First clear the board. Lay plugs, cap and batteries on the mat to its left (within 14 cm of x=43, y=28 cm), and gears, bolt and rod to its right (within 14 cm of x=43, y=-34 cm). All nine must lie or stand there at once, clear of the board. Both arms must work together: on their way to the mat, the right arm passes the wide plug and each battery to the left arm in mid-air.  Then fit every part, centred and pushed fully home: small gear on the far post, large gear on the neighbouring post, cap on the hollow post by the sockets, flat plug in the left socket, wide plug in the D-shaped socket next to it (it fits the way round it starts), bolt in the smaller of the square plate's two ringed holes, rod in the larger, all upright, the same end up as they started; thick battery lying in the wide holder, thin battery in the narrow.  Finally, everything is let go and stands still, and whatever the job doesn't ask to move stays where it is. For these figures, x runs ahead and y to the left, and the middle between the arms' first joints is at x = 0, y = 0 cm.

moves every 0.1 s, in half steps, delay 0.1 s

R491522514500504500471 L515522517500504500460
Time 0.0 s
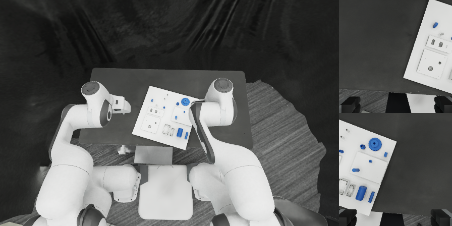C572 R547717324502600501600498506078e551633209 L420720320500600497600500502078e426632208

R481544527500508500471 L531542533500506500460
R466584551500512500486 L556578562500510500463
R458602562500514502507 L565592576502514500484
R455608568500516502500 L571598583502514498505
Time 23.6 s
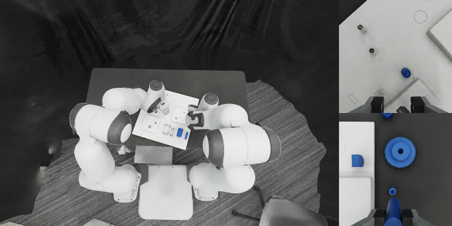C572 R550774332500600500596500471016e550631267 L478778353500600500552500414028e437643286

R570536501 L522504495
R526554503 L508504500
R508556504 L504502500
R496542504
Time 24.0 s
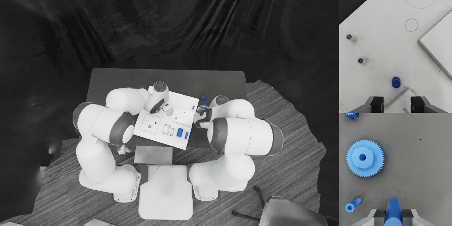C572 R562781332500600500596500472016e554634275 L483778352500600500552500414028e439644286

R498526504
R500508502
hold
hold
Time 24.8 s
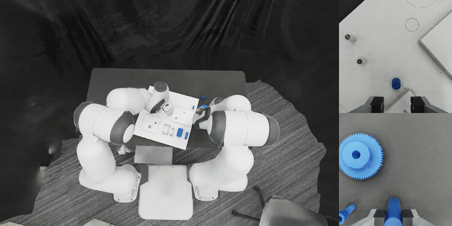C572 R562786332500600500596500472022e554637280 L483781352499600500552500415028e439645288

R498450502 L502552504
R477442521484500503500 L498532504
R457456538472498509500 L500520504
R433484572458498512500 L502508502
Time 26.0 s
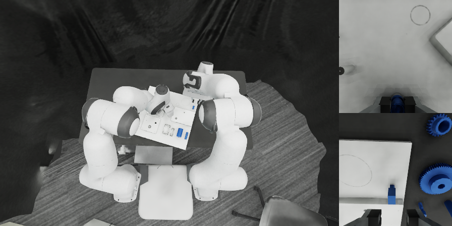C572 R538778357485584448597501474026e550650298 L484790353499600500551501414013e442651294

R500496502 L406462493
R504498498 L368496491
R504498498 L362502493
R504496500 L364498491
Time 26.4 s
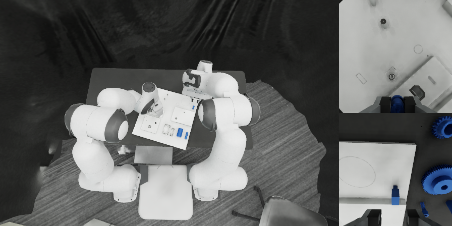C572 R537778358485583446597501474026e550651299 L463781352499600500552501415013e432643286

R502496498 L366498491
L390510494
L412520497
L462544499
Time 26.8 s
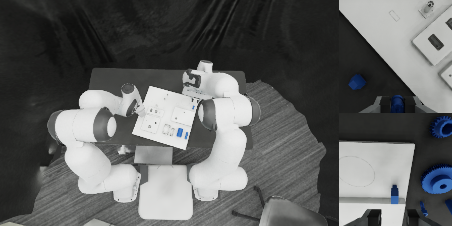C572 R537777358485583446597500474026e550651299 L437782351499600500552500415013e423641284

L490562502
L506554504
L504534506
L496506504
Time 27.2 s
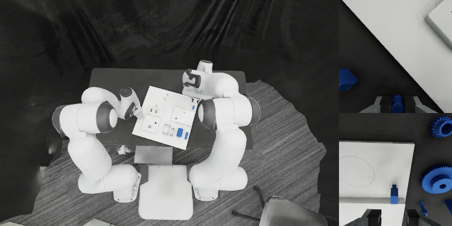C572 R537777358485583446597500474026e550651299 L434792350500600500552500414013e421647291

hold
hold
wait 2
R498520494 L500502500500500500514
R497542486 L500502500500500500512
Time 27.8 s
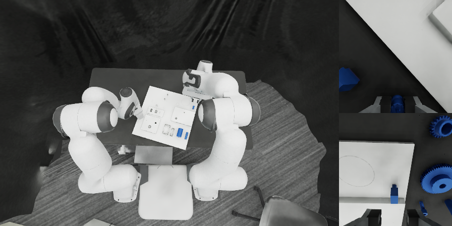C572 R537777358485583446597500474026e550651299 L433792351500600500552500414013e421647291

R495558482 L500472500500500500512
R495556484 L502444502
R496534492 L518412507509514484500
R498522494 L534406511515528469500
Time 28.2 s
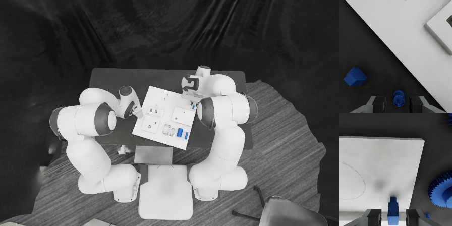C572 R536787354486583446597499474026e550655302 L434785352501600502550501413025e420644287

R498510498 L538434509514530458500
R498506500 L528458509509526466500
L541458516511528460500
L534464513509522468500
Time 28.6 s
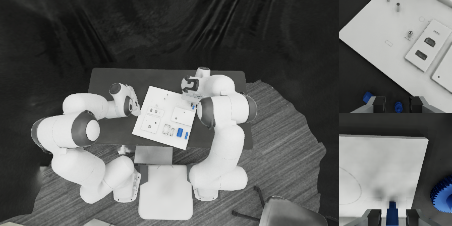C572 R536788354486583446597499474026e550655303 L441772354525596509532500405025e409639278

R498502502500500502474 L533456515507524462500
R498502502500500502474 L539452515508532458500
R498502500500500500488 L543448518506530456500
R500502500500500500489 L528458513503524464500
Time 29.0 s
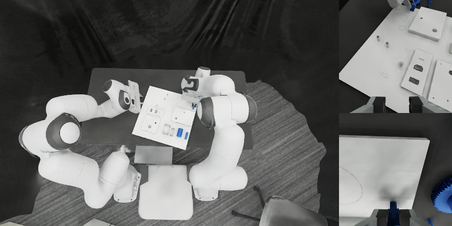C572 R536788354486583446597500474011e550655303 L449763357551586507512500401025e394643275

R496474500500502500489 L522474507501516478500
R492444500500504500489 L520478507501510486500
R450430502500526500490 L508490502500506494500e474516497
R410438503500546500490 L502494500e474516497
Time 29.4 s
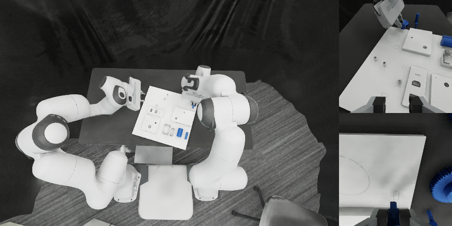C572 R534782355483583447595500470011e549653300 L453759359563577501502500400025e384648274

R376468501500558500490
R370476503500564500490 L498496502
R366474505502566500490 L504496500
R368472505502566500490
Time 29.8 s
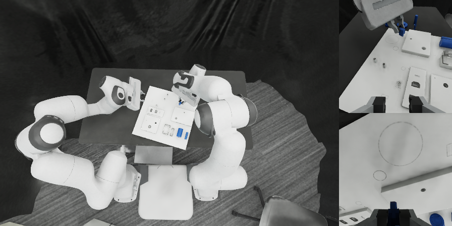C572 R509774356462583458574500432011e545647295 L453758359564577501501500400025e381650274

R368474505502564500490
R370476505500564500490 Le488508498
R386478506500558500490 Le486508497
R398478504502552500490
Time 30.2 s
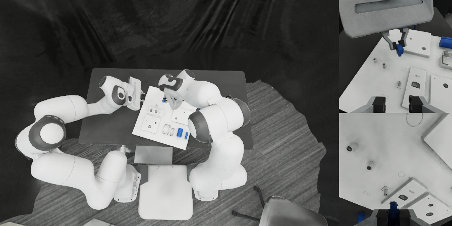C572 R485770358448583477539499408011e539644290 L453758359564577501501500400025e381650274

R422482503502542500490
R436486504500534498490
R460490503500522500490
R472494505502514500490
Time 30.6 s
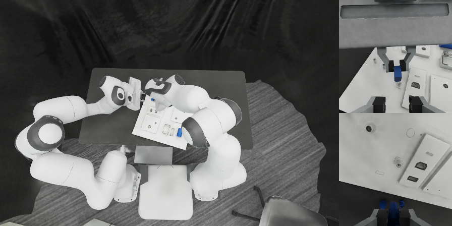C572 R466766359444583496506499400011e532644288 L453758359564577501501500400025e379651274

R490498502500506500490
hold
hold
hold
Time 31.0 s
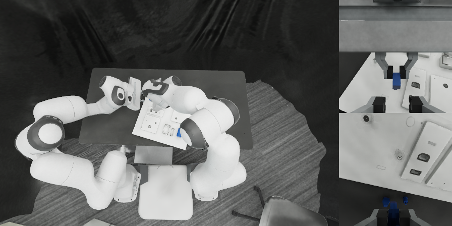C572 R463766359444583499502500400011e531644288 L453758359564577501501500400025e379651274

hold
L512514500502500500500
L524530501504500500500
L534542501
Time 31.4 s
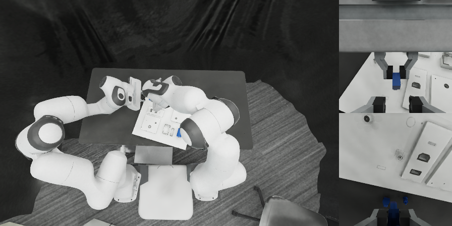C572 R463766360444583499502500400011e531644288 L454760359564577501501501400025e379652275

L534540503
L520528505
L512518504
L504508502
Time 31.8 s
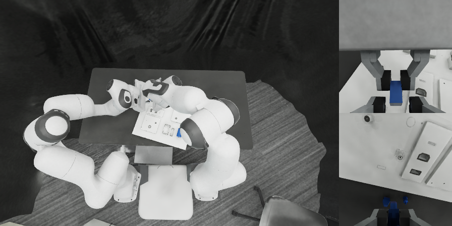C572 R463766360444583499502500400011e531644287 L460766359564577502501502400025e380656282

hold
L498500502500500500475
L498500502500500500475
L500500500500500500489
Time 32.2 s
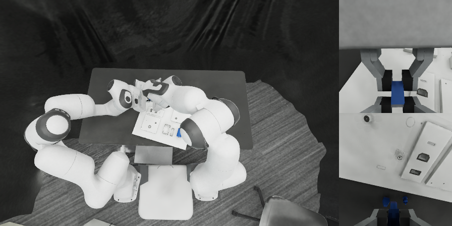C572 R463766359444583498502500400011e531644287 L460767359564577502501502400011e381656282

L500500500500500500489
L500500500500500500489
hold
R500500502500500500514
R500500502500500500514
R516478501500500500514
R530458497
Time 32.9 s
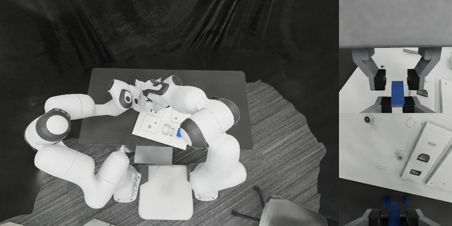C572 R464765360444583499502500400026e531643287 L460767359564577502501502400011e380656282

R555462472500480502500 L476506507
R568486448498460504500 L451514516
R581524425496442504522 L411524527
R585536417498434506522 L393528534
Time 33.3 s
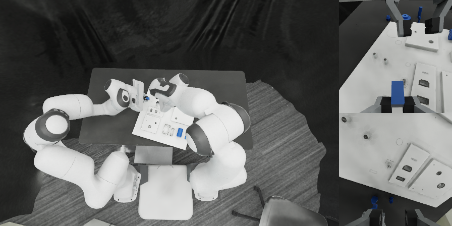C572 R475761352445582487522500402029e536638281 L453769361564577503502502400011e379657282

R583540409498432506512 L383530538498502500490
R583538411498432506500 L387530538e450548490
R583536415496432504500 L395528538e450552492
R581536417494432504500 L397530536
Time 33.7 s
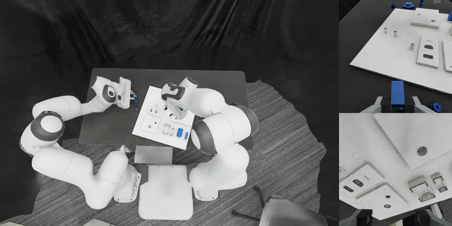C572 R493769334455580460567500426045e541638281 L430775369563577502501501400011e371664280

R571534429496442504500 L419540525
R562532438496450502500 L449546522
R550524452498460502500 L486554511e479554515
R542520460498466502500 L498556506e478558511
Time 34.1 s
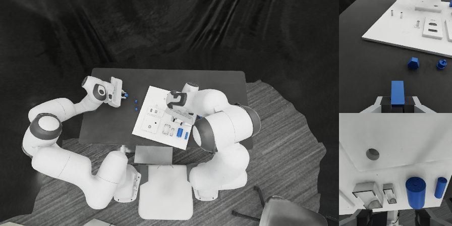C572 R507775319474578442591499458045e542638282 L415784373564577501501501400011e364673280

R525514475498478502500 L500538502
R517510481498484500500 L498522502
R506504494500492502500 L500502504
Le496508500
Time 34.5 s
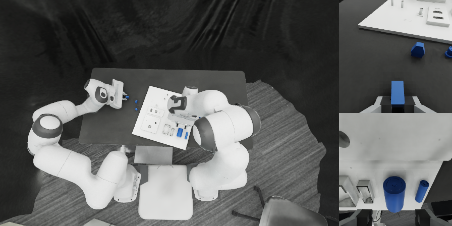C572 R513778313483577438596499473045e542638282 L414791374564577501501501400011e361681281

Le494508496
hold
hold
hold
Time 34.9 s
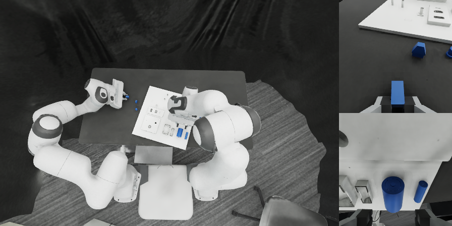C572 R513778313483577438596500473045e543638282 L414791374564577501501501400011e361681281

hold
R494522492 L500500500498500500514
R493540484 L500500500498500500512
R493554478 L490474500500500500512
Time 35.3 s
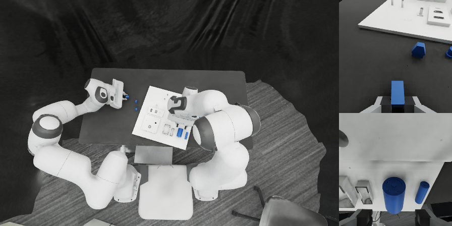C572 R512780312483577438596500473045e542639283 L414791374564577501501500400018e361681281

R495550480 L482450501
R496532488 L500426488e491464460
R496522492 L529424477e495458460
R498510498 L577434467500500500522
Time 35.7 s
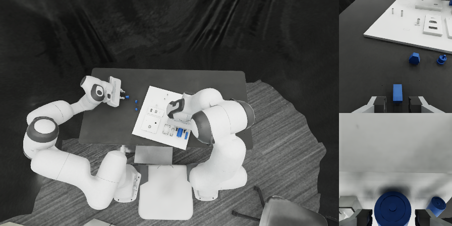C572 R511788309483577438596500473045e541643289 L414781373564577501501501400023e361676277

R498504500 L597442462500498500522
R498502500500500500477 L610442460500498500512
R498500500500500500477 L601442462
R500500500500500500489 L583450465
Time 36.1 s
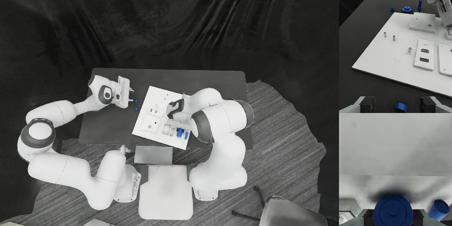C572 R511789308483577438596500473033e541644290 L434768366564577501500501400046e364667274

R500500500500500500489 L575456469
R498474502500502500489 L559466474
R496446504 L549472480
R469430531500524500490 L528482487
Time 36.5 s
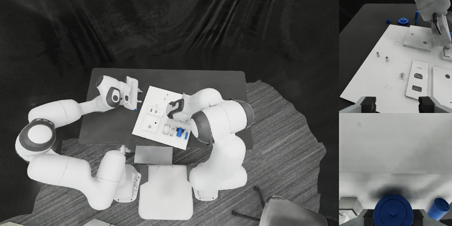C572 R511787309482577438596500473033e541643288 L449760361564577501501501400045e368661273

R446438556500544500490 L520488491
R421464581498558502490 L506494494
R415476589496564500490 L502498496
R407478593500566502490
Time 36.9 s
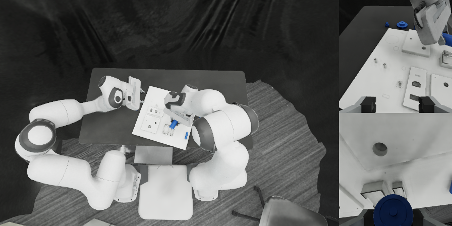C572 R499776322463577448581500442033e541639283 L452758359564577501501501400045e369659272

R409476591500566500490
R411476589500566500490
R411478591500564500490
R421482581502556500490
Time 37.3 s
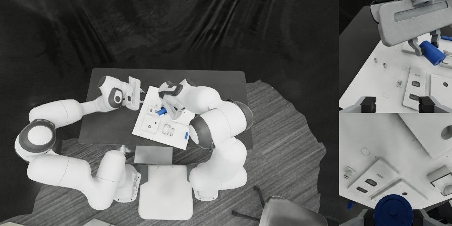C572 R482771339444577468549499413033e539641285 L452758359564577501501501400045e369659272

R429482571500550500490
R446484556500540500490
R456490546500532500490
R473496531500522500490
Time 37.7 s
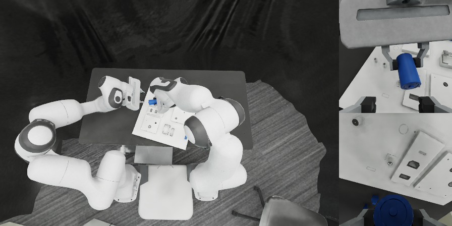C572 R468767355436577491514500401033e535643288 L452758359564577501501501400045e370659272

R479494521502514500490
R492496510500506500490
R496498504
hold
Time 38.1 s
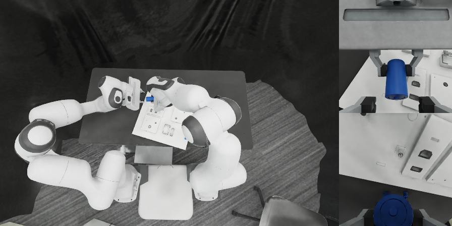C572 R463766360436577499502500400033e533645289 L452758359564577501501501400045e370659272

hold
hold
hold
L514516501498498500500
L526532501
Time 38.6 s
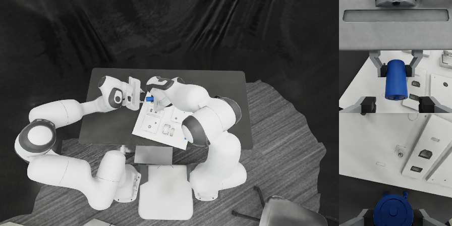C572 R463766360436577498502500400033e533645289 L452758359564577501501501400045e370659273

L536542503
L536540505
L520528505
L512520502
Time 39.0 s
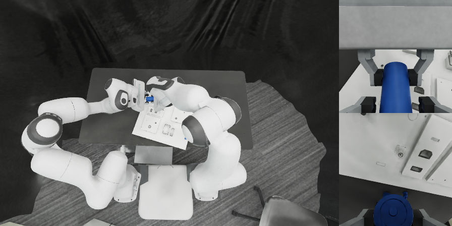C572 R463766360436577498502500400033e533645289 L459765359564577501502500400045e372661279

L504508502
L502504502
L502502502500500500476
L502502502500500500476
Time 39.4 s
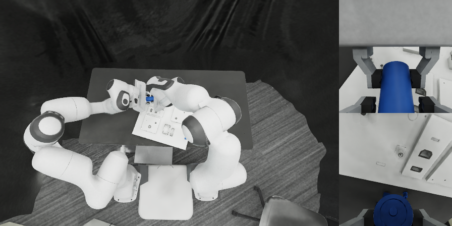C572 R463766360436577498502500400033e533645289 L460767359564577501502500400039e373662281

L502502500500500498488
L500502500500500500489
L500502498500500500489
hold
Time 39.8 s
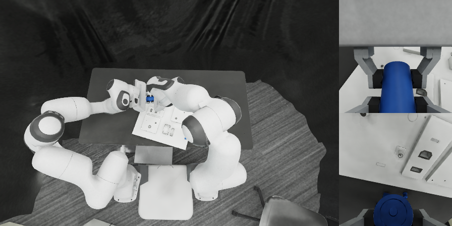C572 R464767360436577498502499400033e533645289 L460767359564577501502500400033e373663281

hold
R500498500500502502514
R500498500500502502514
R520476499500498500512
R546460496 L500496502
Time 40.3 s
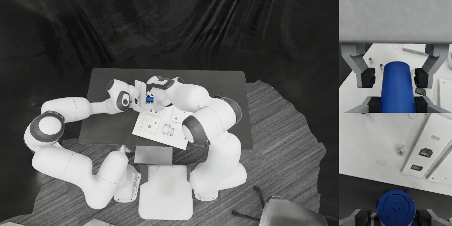C572 R464766360435576499502500400047e533644288 L460767359564577501502500400033e372663281

R577470465498476500500 L476502501
R592498435498456500500 L448510500
R603534412498442498483 L406522497
R601538410500438500483 L386528494
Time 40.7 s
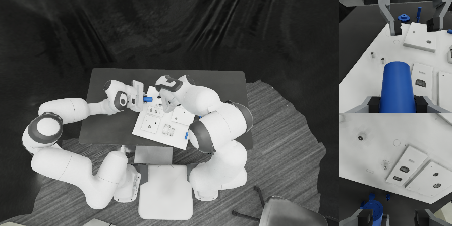C572 R479762351438577484525500403039e539639282 L453769359563577502502500400033e370663278

R600536404498436500493 L380530496
R602536406498436500510 L382530496
R603536408500436500500 L390528498
R602536406500436500500 L394528498
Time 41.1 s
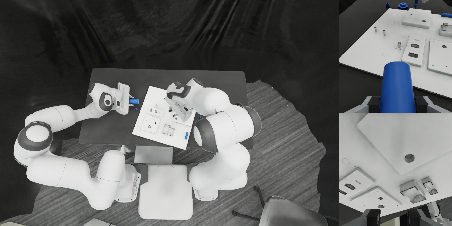C572 R499770332452576457566500425027e543638281 L428775358564577502503500400033e362667269

R591532415500444498500 L420538499
R581528425500450498500 L446550498
R564522440500458500500 L482556501
R556520450500466500500 L498554504e481550515
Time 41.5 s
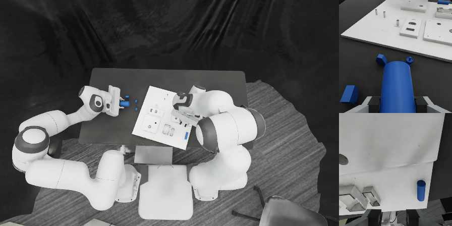C572 R517777315473577442591500458026e545637280 L412784357564577501502500400033e357672266

R539512469500478500500 L504536504e486540509
R527508479500486500500 L502524502
R510504490 L496508502
R504502494
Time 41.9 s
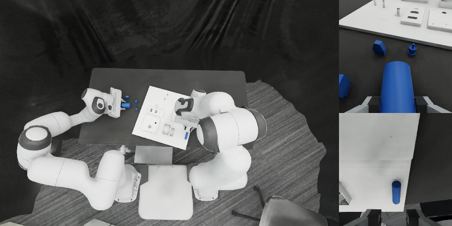C572 R523779309482577438596500472026e546637280 L413791357564577501502500400033e355679268

hold
hold
hold
hold
hold
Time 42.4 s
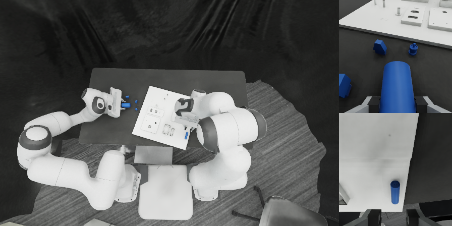C572 R524779309482577438596500472026e546637280 L413791357564577502502500400033e355679268

hold
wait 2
R498520492 L500500500500500498514
R497538484 L500500500500500498512
R495552478 L490476500500500500511
